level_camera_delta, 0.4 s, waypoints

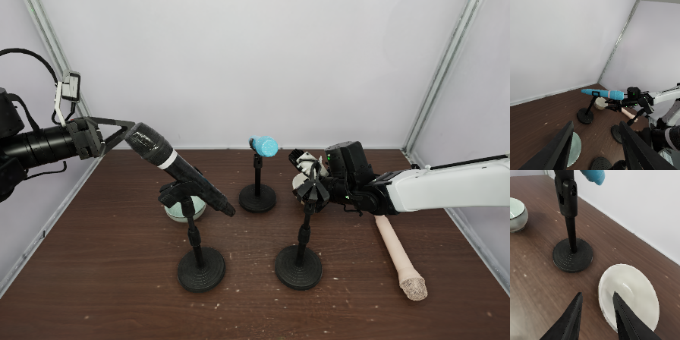R 124 478 510, -44 59 68, 73 -20 65, 42. L -247 260 447, 81 5 59, 56 -39 -73, 63. Camera 581, 0 63 77, 100 0 0

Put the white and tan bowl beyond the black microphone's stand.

R496543526501500500499 L500502500499500500501
